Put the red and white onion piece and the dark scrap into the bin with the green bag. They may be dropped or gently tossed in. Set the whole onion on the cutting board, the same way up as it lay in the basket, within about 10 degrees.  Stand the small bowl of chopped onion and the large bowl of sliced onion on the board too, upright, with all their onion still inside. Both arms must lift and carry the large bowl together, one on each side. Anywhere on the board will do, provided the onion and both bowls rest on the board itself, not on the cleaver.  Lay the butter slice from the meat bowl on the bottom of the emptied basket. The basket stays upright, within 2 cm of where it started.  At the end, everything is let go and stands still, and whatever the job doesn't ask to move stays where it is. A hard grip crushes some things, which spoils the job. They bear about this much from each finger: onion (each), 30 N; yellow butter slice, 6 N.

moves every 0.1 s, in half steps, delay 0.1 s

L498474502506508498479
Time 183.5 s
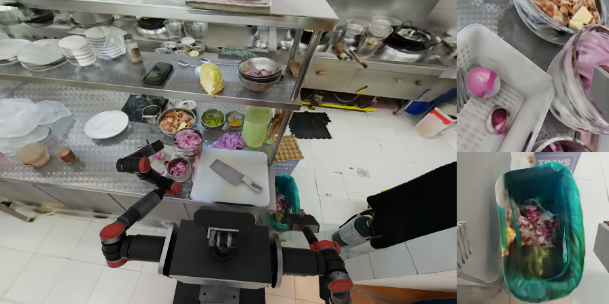C552 R607769354505562578600500493071e612749231 L414688404504560580588460525071e427706363

L498444500514516493479
L498424500518520493487
L496418500518524493500
L498450498512514493500
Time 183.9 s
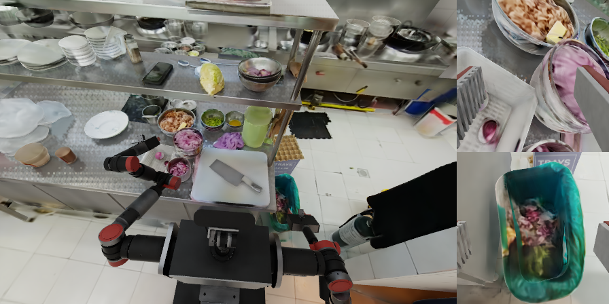C552 R607769354505562578600500493071e612749230 L413677405516553583589455511051e426700364

L500482498506504496500
L502498498
L502498496
L502498496
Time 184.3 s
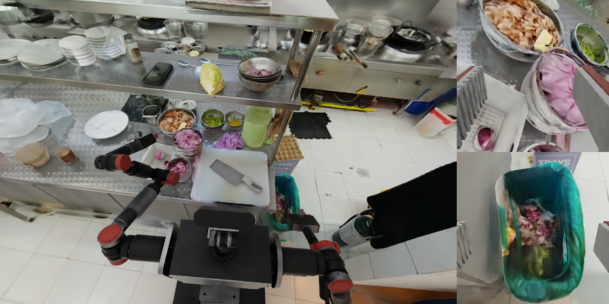C552 R607769354505562578600500493071e612749230 L413673405520550584589454506050e425695365

hold
hold
L496498500e494500500
L482494503502496500500e480500503
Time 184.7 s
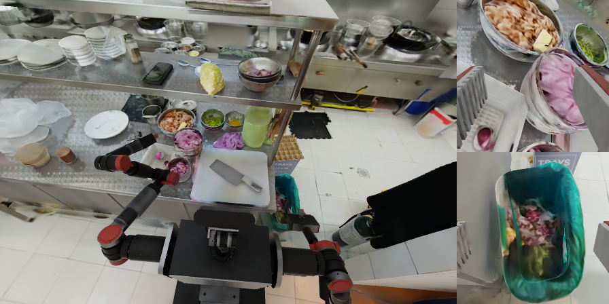C552 R607769354505562578600500493071e612749230 L413673405520550584588454506050e424695366

L466486506504492502500e460502507
L450480507506490502500e439502510
L436476506508488501500e420502508
L426472503508488501500e404502505
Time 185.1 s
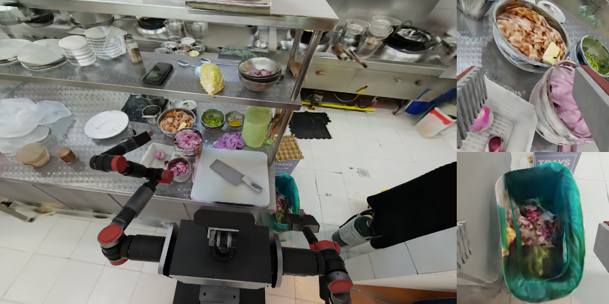C552 R607769354505562578600500493071e612749230 L403669407514546588588453510050e412695367

L420468498508486501500e392498500
L415468490508486501500e383496490
L415468484508486503500e376494481
L416470476506486504500e374490469
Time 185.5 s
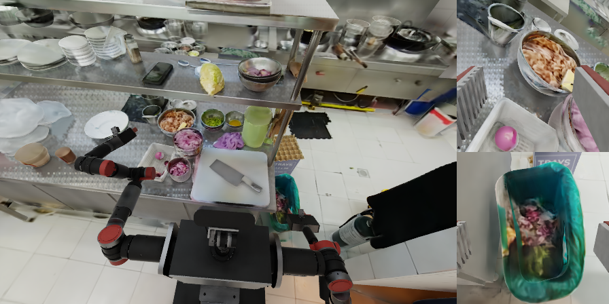C552 R607769354505562578600500493071e612749230 L386662405505541591587453516050e389694364

L422474467504486502500e373486457
L427476459502486502500e376480447
L433482455498486502500e383476438
L441488452496488502500e393474431
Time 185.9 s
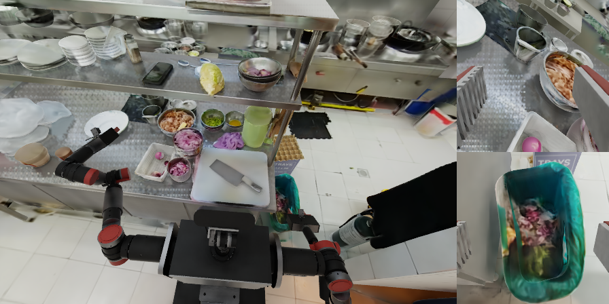C552 R607769354505562578600500493071e612749230 L373658399497540592585453523050e366692356

L448492449496488500500e405474426
L456496449494488498500e419474426
L464500450494490500500e433474431
L473502456494490500500e445478436
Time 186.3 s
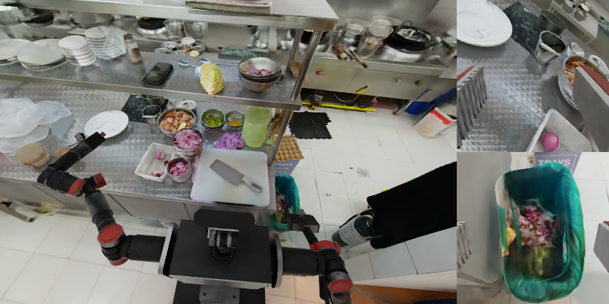C552 R607769354505562578600500493071e612749230 L363656388490543590583454532050e348687342

L479504463494492498500e458480445
L486504473496494498500e471486460
L493502482e484492477
L497500492e495496492
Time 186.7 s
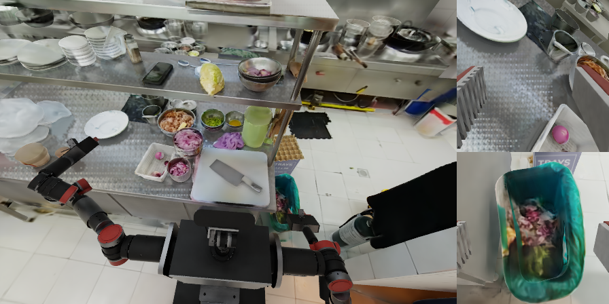C552 R607769354505562578600500493071e612749230 L359657382486546588581454538050e340683332

L498500498
hold
hold
hold
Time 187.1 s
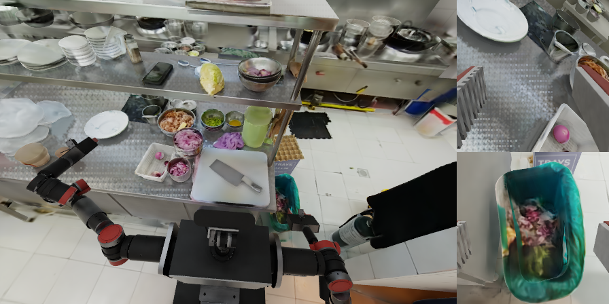C552 R607769354505562578600500493071e612749230 L359657381485546588580454538050e339683330

L498504500498500498500e498498496
L492516501492498497500e491500487
L484532499484496495500e484502473
L474546496477492494500e477504458
L467558490473490492500e472502444
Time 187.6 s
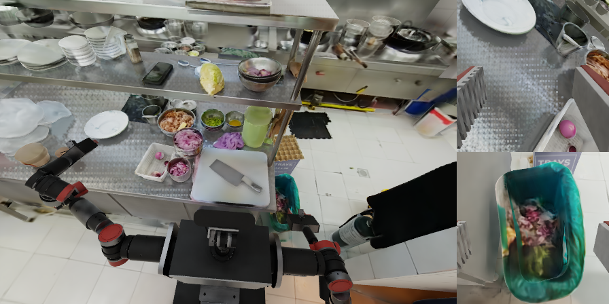C552 R607769354505562578600500493071e612749230 L355663381485555582578456545050e336683325

L463566485467488488500e469496432
L460568479463486485500e469484424
L460566471463482485500e472470418
L463560464463480485500e480454415
